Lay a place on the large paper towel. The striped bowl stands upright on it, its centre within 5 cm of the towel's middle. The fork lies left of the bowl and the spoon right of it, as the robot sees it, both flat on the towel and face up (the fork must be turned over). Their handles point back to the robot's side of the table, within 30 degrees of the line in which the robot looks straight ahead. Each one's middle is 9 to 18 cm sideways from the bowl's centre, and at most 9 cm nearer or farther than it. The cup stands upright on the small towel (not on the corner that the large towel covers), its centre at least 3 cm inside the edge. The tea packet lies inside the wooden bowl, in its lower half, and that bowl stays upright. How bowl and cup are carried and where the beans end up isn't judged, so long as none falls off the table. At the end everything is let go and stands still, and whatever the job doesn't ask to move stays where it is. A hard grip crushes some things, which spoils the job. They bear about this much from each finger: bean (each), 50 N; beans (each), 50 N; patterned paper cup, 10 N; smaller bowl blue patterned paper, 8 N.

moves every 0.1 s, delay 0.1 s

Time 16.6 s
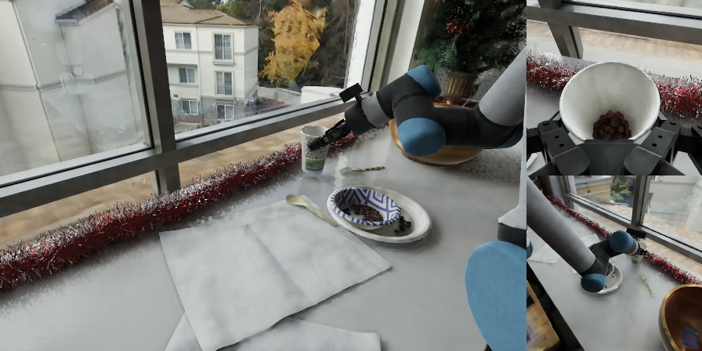C527 R538569444434564539551500586080

R501462499
R501474499
R501484499
R501490499
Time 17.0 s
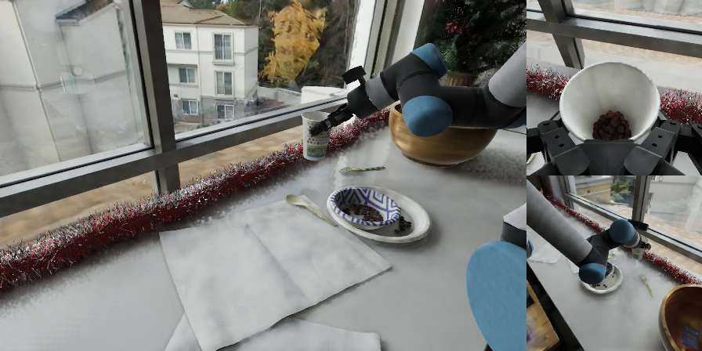C527 R538561444434564539551500586080

R501493500
R501495500
R501497500
hold
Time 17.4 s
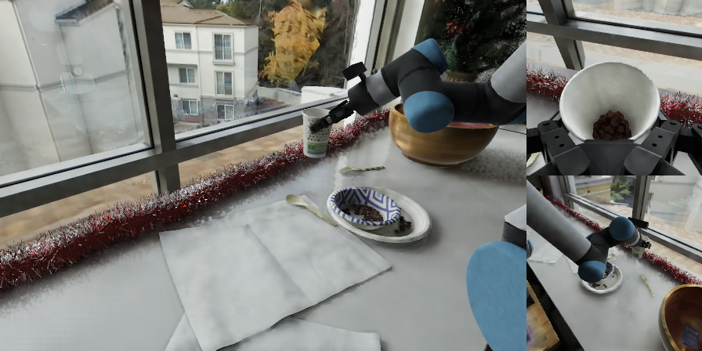C527 R538559444434564539551500586080

hold
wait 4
R497500487499496500500
R495500475499492500500
R491499453499485500500
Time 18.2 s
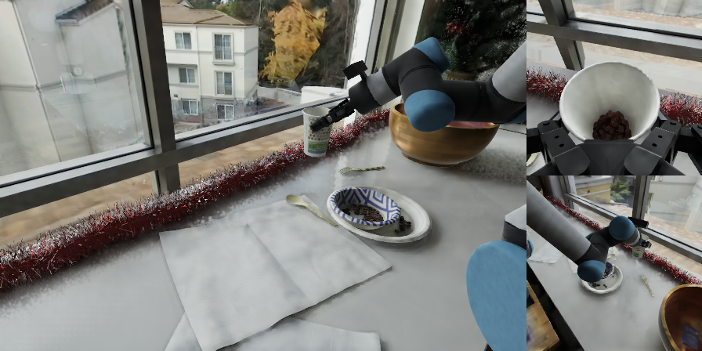C527 R538559443433564538549500587080

R488497436500479500500
R485497415500472500500
R482496400500468500500
R481497389500464500500
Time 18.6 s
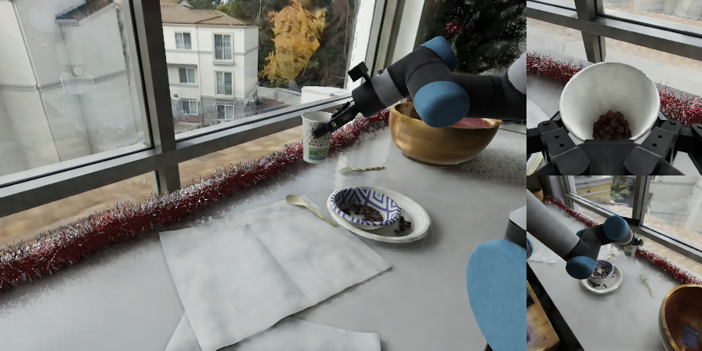C527 R535558427428565525532500595080

R480497382500462501500
R479499378500460501500
R479500376499460501500
R479501375499459501500
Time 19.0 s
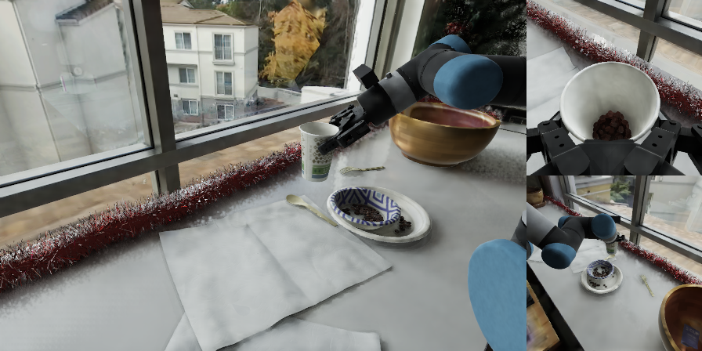C527 R531558399424565501501500600080

R479502375499459501500
R479504375499458500500
R480505375500458500500
R481507375500457500500
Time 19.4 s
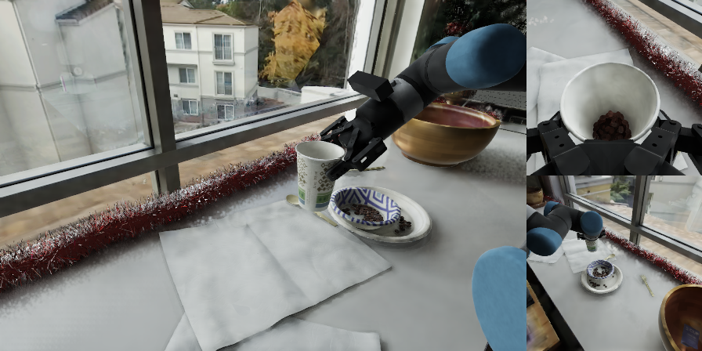C527 R526559370428565475468500595080

R481509375500457500500
R482511375499456500500
R483512375499456500500
R484514379499457500500
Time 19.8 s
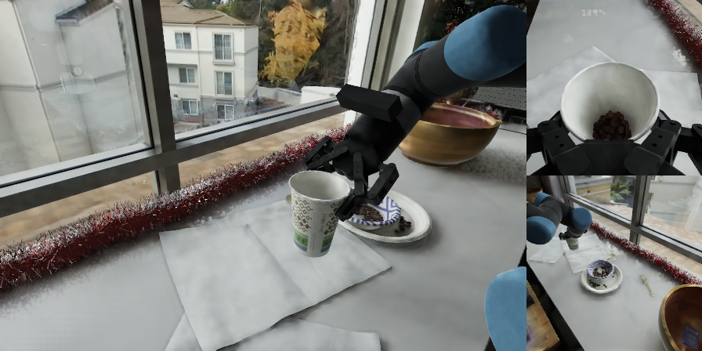C527 R522560344439565454440500580080

R485515382499458500500
R488524400500464500500
R491533417500470500500
R495538442500480500500
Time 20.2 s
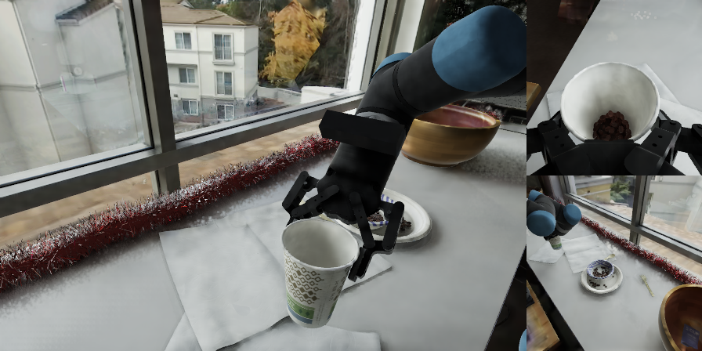C527 R518565315460564435415499552080

R497540462499487500500
R499537477499493499500
R500533487499496499500
R501524492
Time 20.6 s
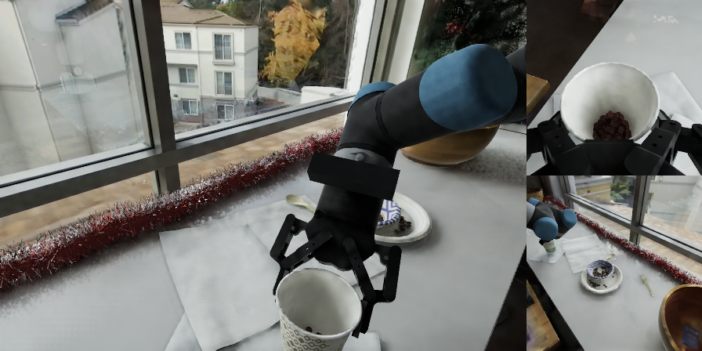C527 R517574306466564431410499544080

R501516495
R501510496500499499505
R501506497500500500505
R501504497500500500505
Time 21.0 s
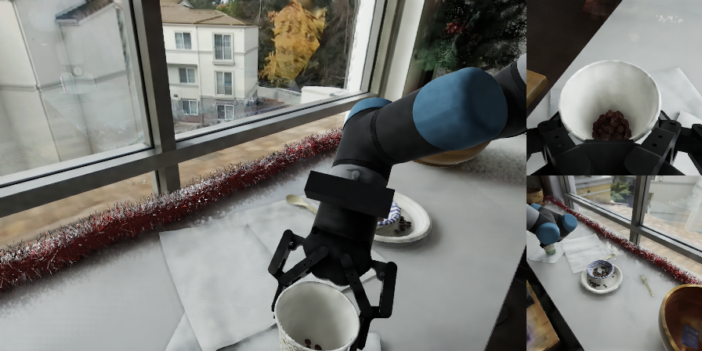C527 R517577306467564431410500543080

R501502497499500500505
R501501498
hold
hold
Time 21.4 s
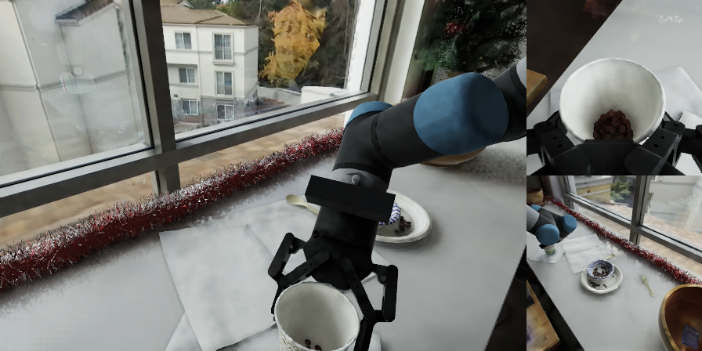C527 R517578305467564431410500543085

hold
hold
hold
hold
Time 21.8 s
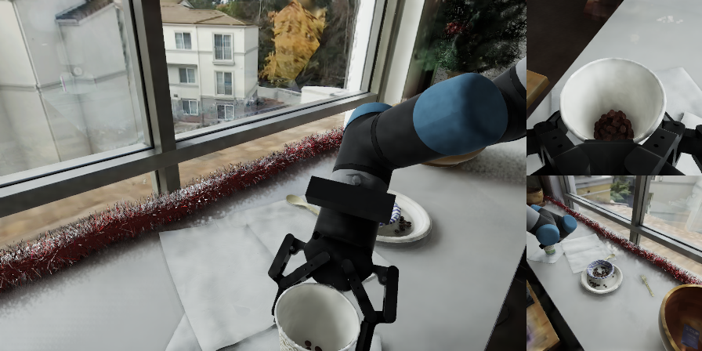C527 R518578305467564430410500543085

hold
R504491511
R508482520
R516469538
R522459553
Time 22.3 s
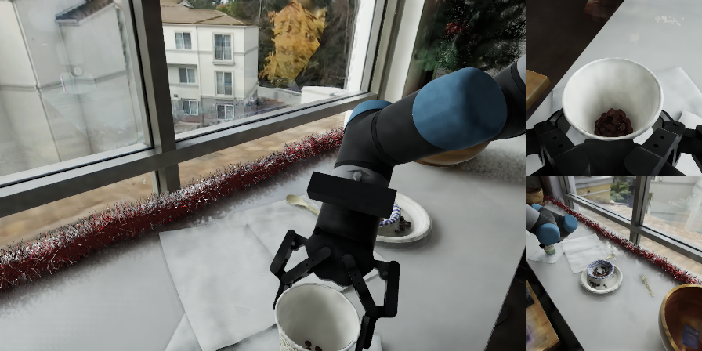C527 R519576307467563430410500543085

R523459569507517495460
R523462581514534491460
R520472587519551484460
R518482590521563479490
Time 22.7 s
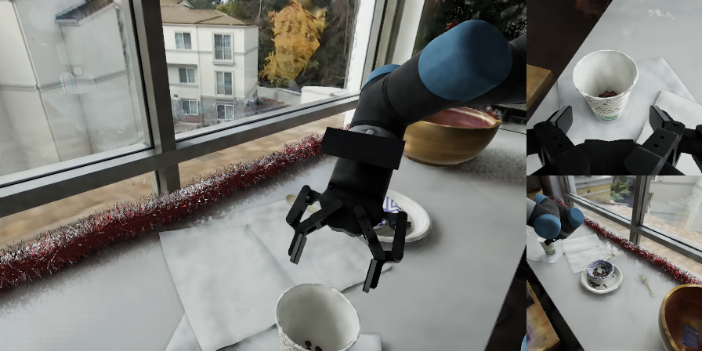C527 R523568322462568437415501553081

R518492592520570474460
R517499593517574471466
R518505595513576469479
R518510598509578467483
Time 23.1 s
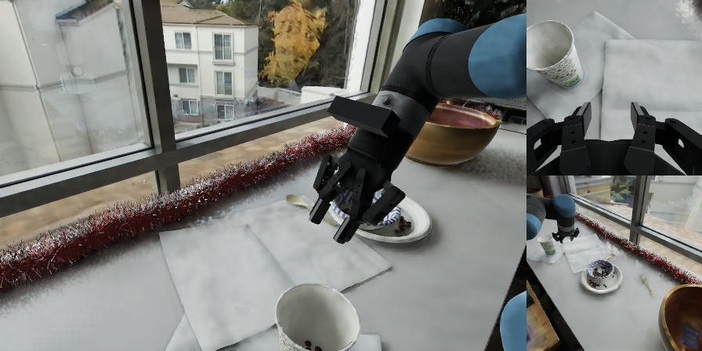C527 R527565346454586478461503592040

R519517603504580466488
R520523608499582464500
R519527610495580466500
R519531609491578467500
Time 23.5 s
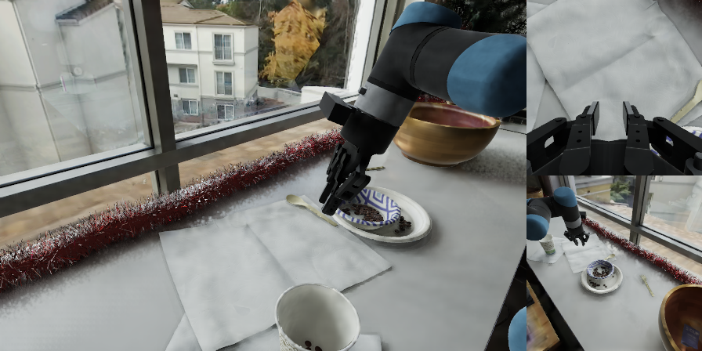C527 R531569367473596501518504598028

R516530596490567473500
R512528580491555478500
R508520554494537486500
R504513532496522491500
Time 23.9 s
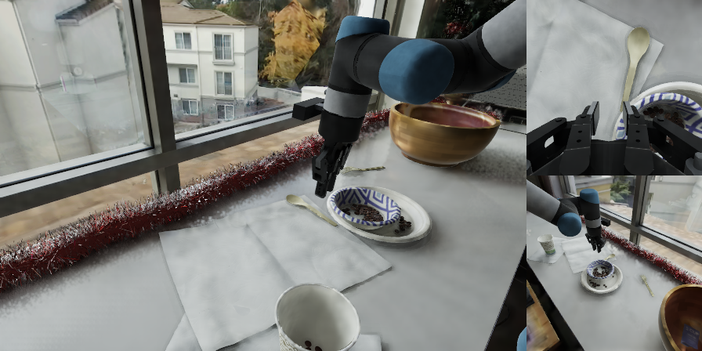C527 R535575387494600502563502578028

R502507517498512496500
R500503508499506498500
R499501504
R499500502
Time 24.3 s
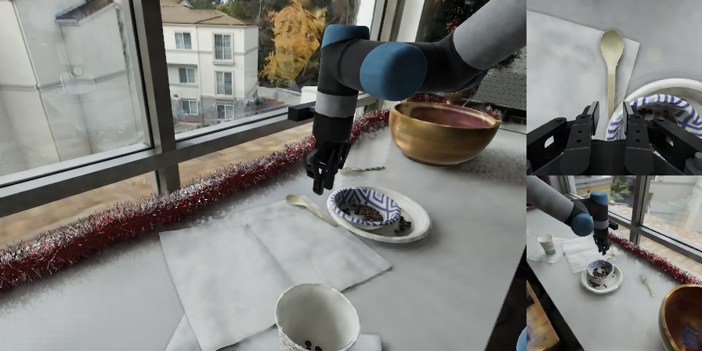C527 R535578393500600500574500568028

hold
hold
hold
hold
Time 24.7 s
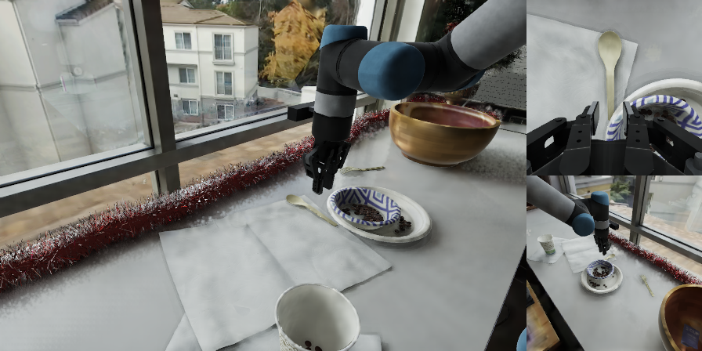C527 R535578393500600500574500567028

hold
R495512503
R490524506
R488536508
R487544508
R490542506
R493538504
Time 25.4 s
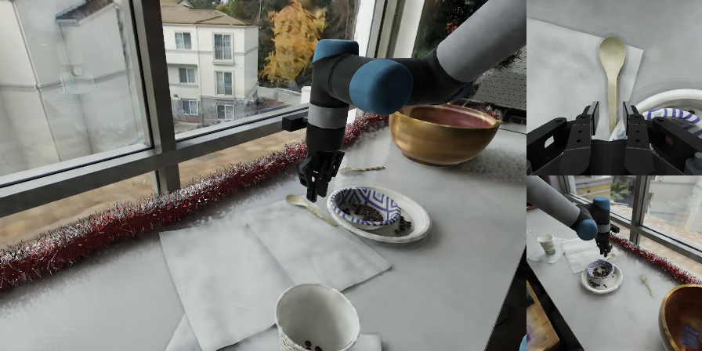C527 R532586395500600500574500567028

R496528502
R499518500
R500511499500500500491
R500506499500500500491
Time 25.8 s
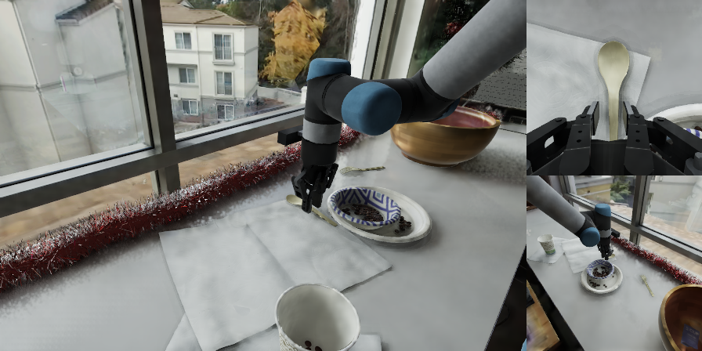C527 R531592396500600500574500567028

R501504498500500500472
R501502498500500500472
R501502498499500500478
R501501499499500500481
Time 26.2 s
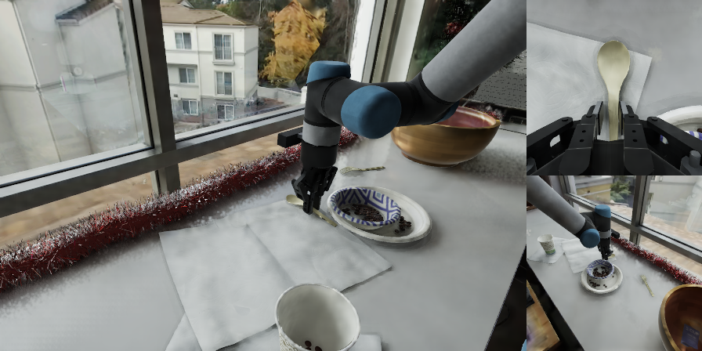C527 R531593396500600500574500567011

R492499496500500500489
R483496492500500500489
R480481491500500500489
R479467491
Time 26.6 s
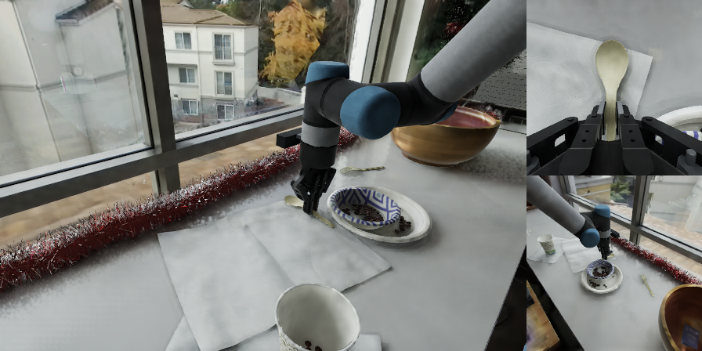C527 R530593395500600500574500567011

R483457494
R488452497
R492461499
R495471501
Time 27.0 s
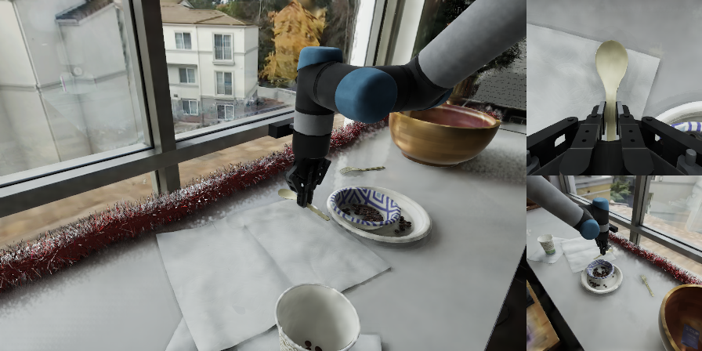C527 R526584392500600499574500567011

R497481501
R497488502
R498491502
R498493502
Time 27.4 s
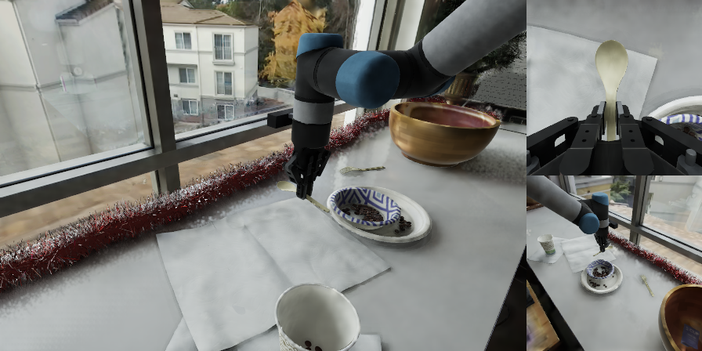C527 R525581392500600499574500567011

R498494502
R499496502
R499498501
hold
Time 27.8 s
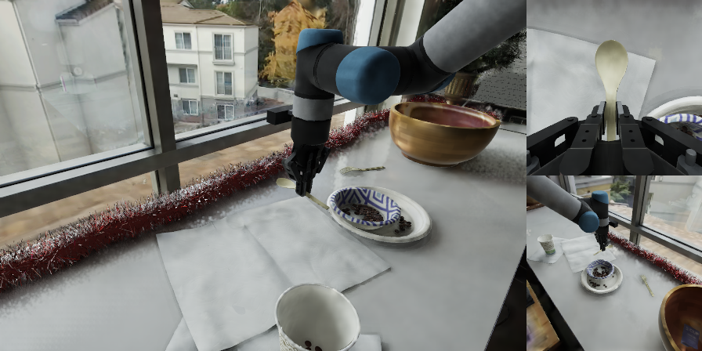C527 R525579392500600500574500567011

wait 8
R506504489499501500490
R511507478499503500490
R517515464499506500490
R522520453500508500490
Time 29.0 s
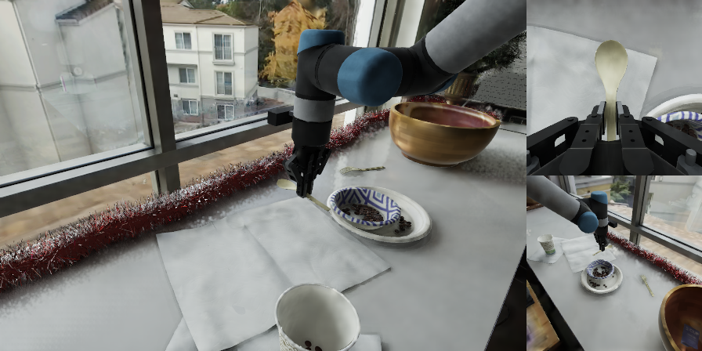C527 R526580389500600500575500567011

R519528459500507500490
R516535467500505500490
R510534479500503500490
R506531488
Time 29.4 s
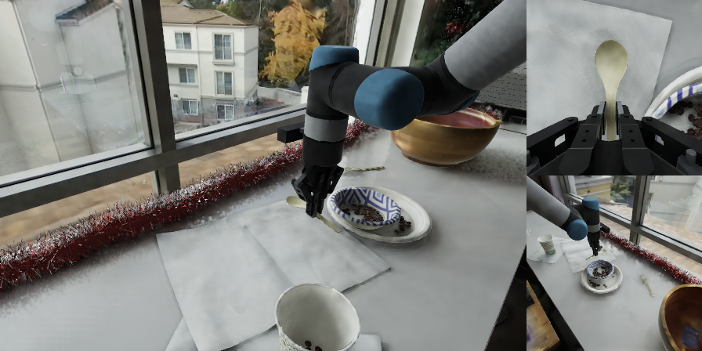C527 R530586381500600499578500563011

R504523494
R503515497
R502509499500501500515
R502504500500501500515
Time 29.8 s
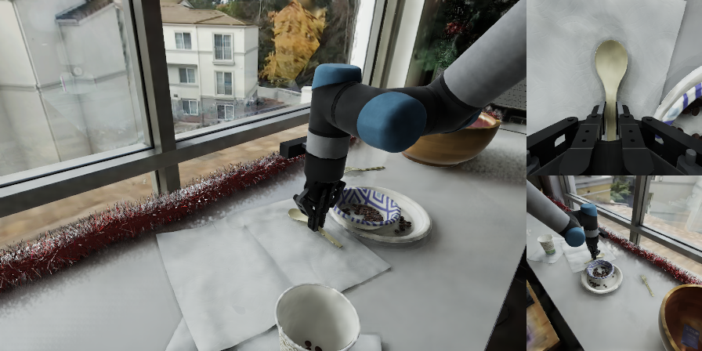C527 R531592379500600500578500562011

R501502500500501500515
R501501500500500500515
R501501500500500500513
hold
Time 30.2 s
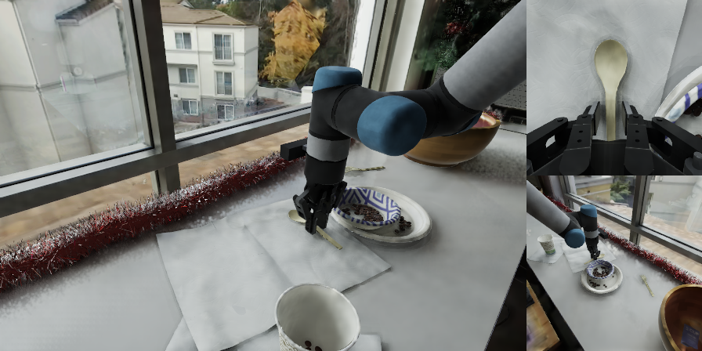C527 R531593379500600500579500562026

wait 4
R500486500
R500472500
R506457515503511502513
R513445530506523503513
R524448553512542505513
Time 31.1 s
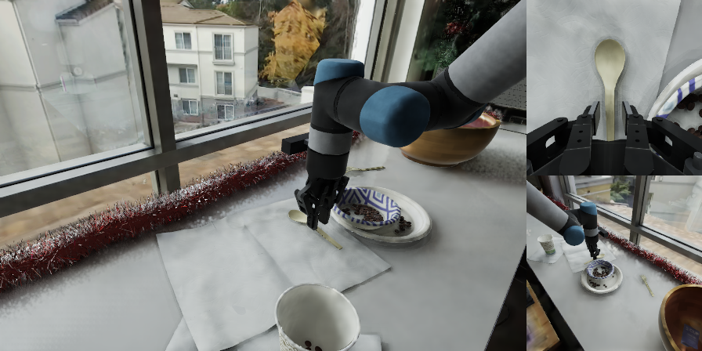C527 R532587380499600500581500559026

R534455572518558506513
R542465587522570505505
R547473596525577503500
R551481602527581499500
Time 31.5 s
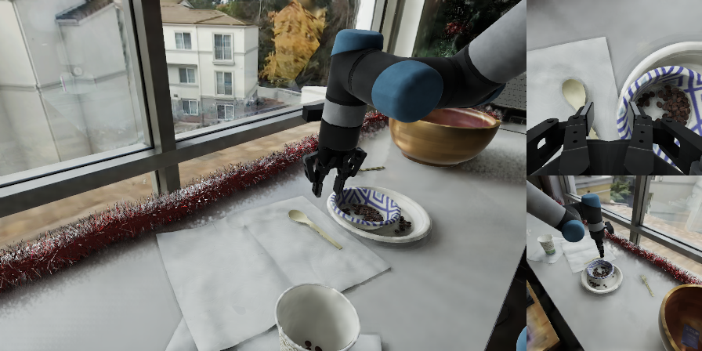C527 R539578394499599513598499522039

R554488605527582495500
R556495607526582491500
R556500608524582487500
R554505603521578485500
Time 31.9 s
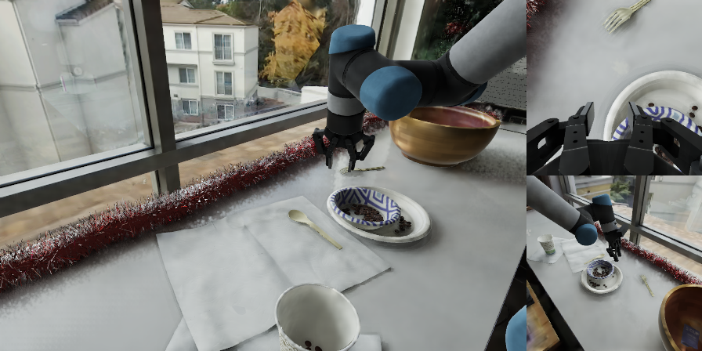C527 R553575422521593529585498447039

R551509597517573483500
R543510580513560484500
R535510566509549486500
R523507544506532490500
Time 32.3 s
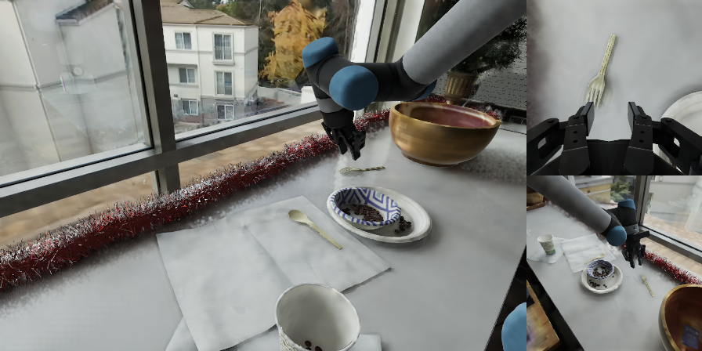C527 R563577442545586522547498412039

R514504528504520494500
R507502515502511496500
R504500508501505498500
R502500504
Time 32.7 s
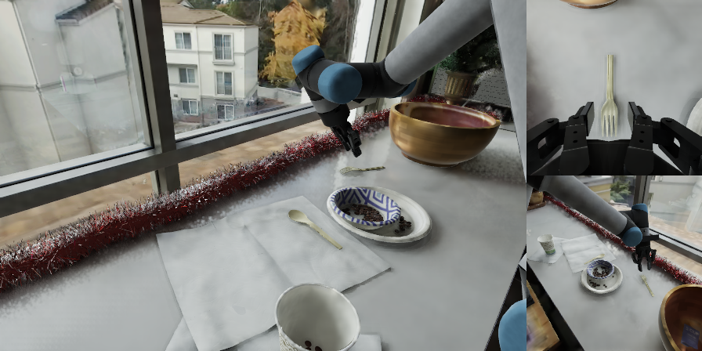C527 R568579451555582514526499404039

R501499503
hold
hold
hold
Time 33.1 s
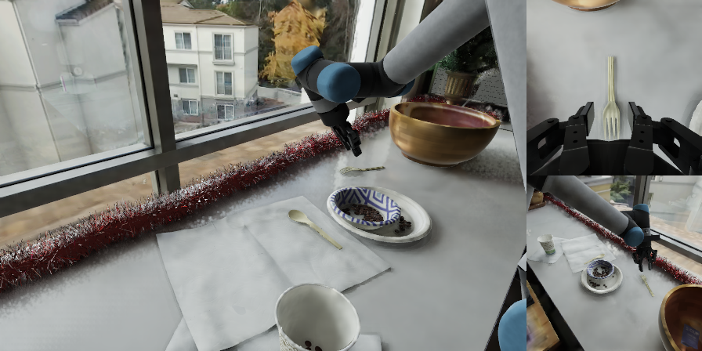C527 R568579451556582514525499403039

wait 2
R502511499
R504522499
R505532499500499500500
R505539499
